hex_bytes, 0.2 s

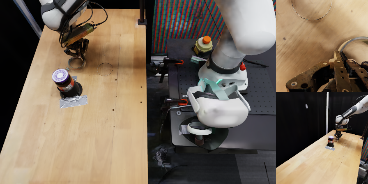R -279 718 568, 19 96 -22, -76 0 -65, 4. Camera 745, 0 89 46, 100 0 0

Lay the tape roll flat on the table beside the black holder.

7F6803829800800800F76
